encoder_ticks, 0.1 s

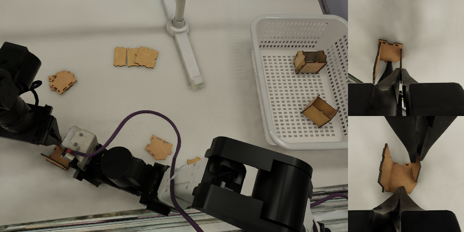R joints 69 123 49 56 1 0, 189 168 21, 36 88 -31, 92 -38 1, 0. L joints -15 86 52 -56 1 -93, 224 204 57, -1 -3 -100, 98 -22 -1, 2. Camera 21 5 719, 37 -9 -93, -2 -100 9
2828,3444,2600,2690,2062,2045,0,1874,3030,2643,1410,2064,994,2

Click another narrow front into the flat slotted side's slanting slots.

2830,3446,2595,2671,2064,2046,0,1848,3021,2648,1396,2028,957,0
